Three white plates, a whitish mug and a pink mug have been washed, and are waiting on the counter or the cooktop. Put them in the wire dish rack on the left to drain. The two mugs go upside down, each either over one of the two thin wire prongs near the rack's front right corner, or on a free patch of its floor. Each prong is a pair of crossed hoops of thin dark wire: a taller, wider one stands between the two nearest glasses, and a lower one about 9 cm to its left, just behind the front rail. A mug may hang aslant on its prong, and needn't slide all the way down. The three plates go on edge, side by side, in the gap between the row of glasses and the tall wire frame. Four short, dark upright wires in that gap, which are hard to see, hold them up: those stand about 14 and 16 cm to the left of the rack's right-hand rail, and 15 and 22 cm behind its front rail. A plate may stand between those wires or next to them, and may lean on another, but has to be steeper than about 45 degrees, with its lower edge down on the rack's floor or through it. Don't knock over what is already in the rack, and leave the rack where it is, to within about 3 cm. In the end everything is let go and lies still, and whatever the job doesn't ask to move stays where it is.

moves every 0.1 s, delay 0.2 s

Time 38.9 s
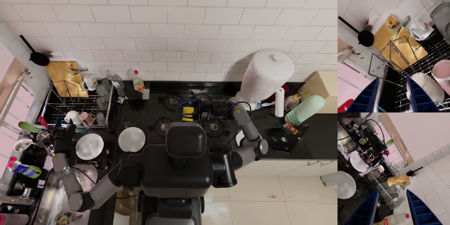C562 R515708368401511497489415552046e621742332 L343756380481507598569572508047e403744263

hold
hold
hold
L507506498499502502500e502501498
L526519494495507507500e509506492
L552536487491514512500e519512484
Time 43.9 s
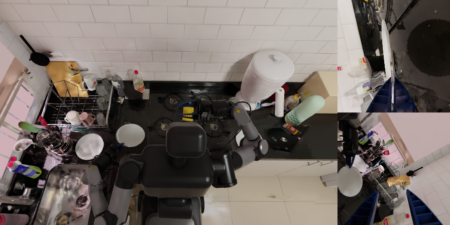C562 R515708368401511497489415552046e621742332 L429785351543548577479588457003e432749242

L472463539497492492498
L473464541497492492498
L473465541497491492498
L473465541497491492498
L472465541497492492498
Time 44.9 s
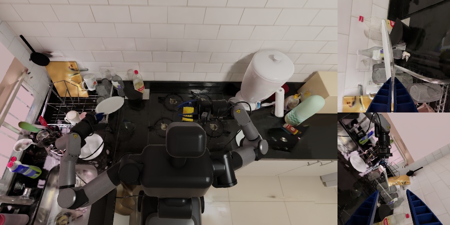C562 R515708368401511497489415552046e621742332 L400750388532549581519580444003e395725268

L473466542496492491498
L473466542496491491498
L474466543497491492498
L473468543497491492498
L485481527498495495498
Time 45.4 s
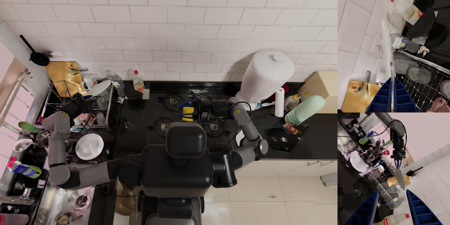C562 R515708368401511497489415552046e621742332 L385732408526551582540571443003e389710288

L497494511
L502502504
L502500504
L502500504
L502500505
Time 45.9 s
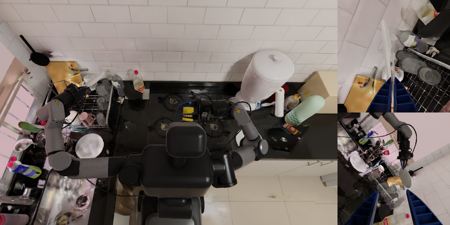C562 R515708368401511497489415552046e621742332 L380726415524552582547568443003e389703299

L502500504
hold
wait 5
L498501499500499499498e500501500
L492502497499496496498e499503500
L483505495497493492498e499507500
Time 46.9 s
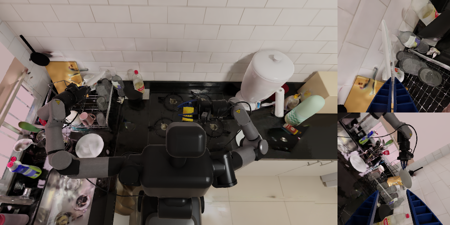C562 R515708368401511497489415552046e621742332 L380726417524552582548568444003e389703300

L476508493496490489498e498510501
L473511492496487485498e498513501
L474516492495486482498e497515503
L475521492494486481498e498517506
L480524494493486480498e498517509
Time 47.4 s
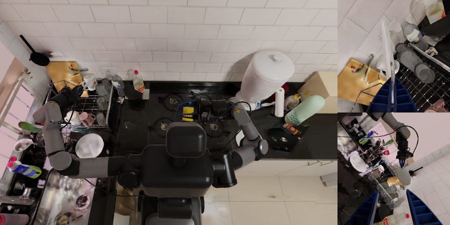C562 R515708368401511497489415552046e621742332 L370730414520553582569552450003e388707301

L486526497493486479498e499516512
L491527500492488480498e500515514
L496527502492490482498e501513517
L500523504493491484498e501511516
L503519504494493486498e502509514
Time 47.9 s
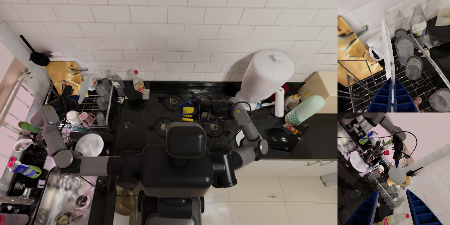C562 R515708368401511497489415552046e621742332 L362744412519559579592516465003e388714306

L504514503495495490498e502506512
L503508503497497494498e501503507
L502503501e501501504
hold
hold
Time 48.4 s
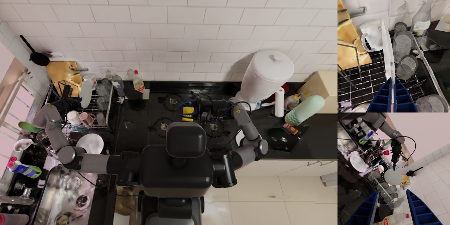C562 R515708368401511497489415552046e621742332 L362751413522562576597497474003e389718311

hold
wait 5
L501504501
L501508501
L501510500
L500510500
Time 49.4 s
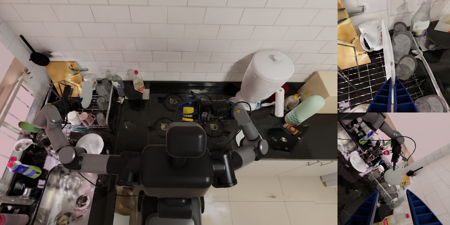C562 R515708368401511497489415552046e621742332 L363752413523562575597496474003e389718311

L500510500
L500510501
L501510501
L501510501
L501508500
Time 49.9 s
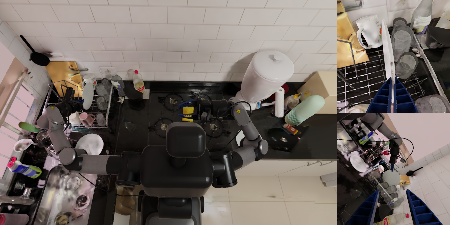C562 R515708368401511497489415552046e621742332 L363757413523562575597496474003e388721310

L499508500
L497509500
L496510500
L496509500500499501498
L497509500
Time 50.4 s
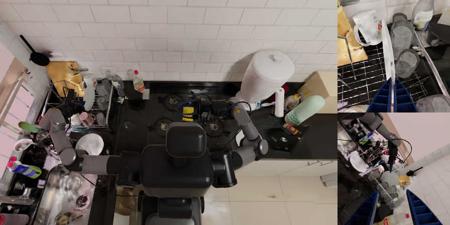C562 R515708368401511497489415552046e621742332 L363762413523562575597496474003e389724310

L497510500
L497510500
L497510500500500501498
L497510500
L497507500
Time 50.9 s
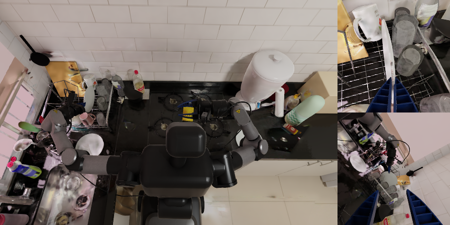C562 R515708368401511497489415552046e621742332 L362767413522562575597497475003e389726310

L498507501500500502498
L499508501
L501510500500500503498
L500511499500500503498
L500510499500500503498
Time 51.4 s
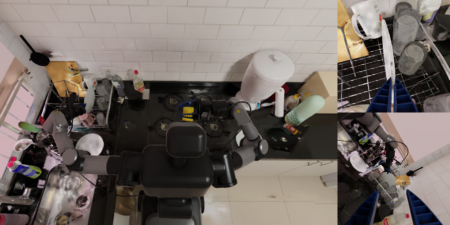C562 R515708368401511497489415552046e621742332 L362771413520563575597499475003e389728310

L500509499
L500507500501500502498
L500507500
L500506500500500502498
L500505500500500503498
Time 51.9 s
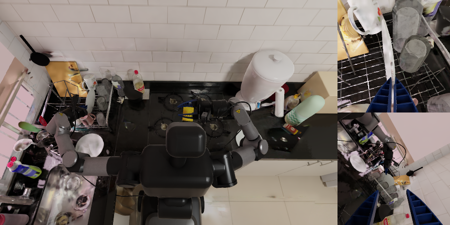C562 R515708368401511497489415552046e621742332 L362775413518563576597503475003e389730308

L500505500500500503498
L500505499500500502498
L500504499501500502498
L500504500501500503498
L500504500
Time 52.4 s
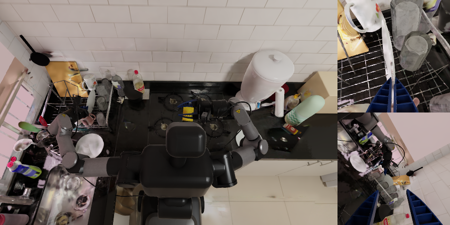C562 R515708368401511497489415552046e621742332 L362778413516563576596507474003e389731306

L500504500500500502498
L500504500500500503498
L501504499
L500504499500499502498
L499504500500499502498
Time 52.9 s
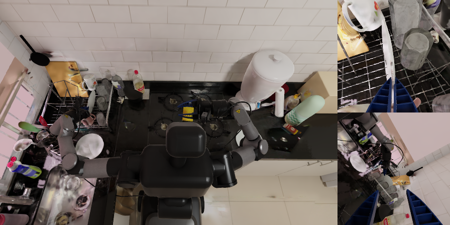C562 R515708368401511497489415552046e621742332 L363780413513564576596511474003e389731304

L500504500500500503498
L500504499
L500503499
L500502499
L500502499
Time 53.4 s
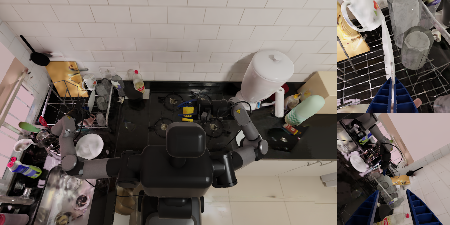C562 R515708368401511497489415552046e621742332 L363781413511563577596514475003e389732303

L500502499
L499503499
L499502499
L499502499
L500502499
L500502499
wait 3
L500501499500500500514
L500500499500500500508
L499487488500500500505
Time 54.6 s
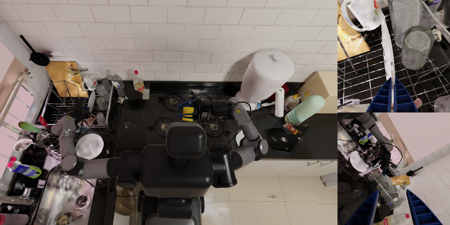C562 R515708368401511497489415552046e621742332 L363781413510564576596514475004e389731302

L498474477
L496481483
L498494494
hold
L501498501
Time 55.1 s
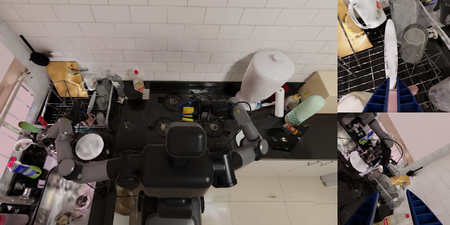C562 R515708368401511497489415552046e621742332 L362776406510564576596514475011e388728297

L501497501
L500497501
hold
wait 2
L500488500501500500535
L500477500501500500535
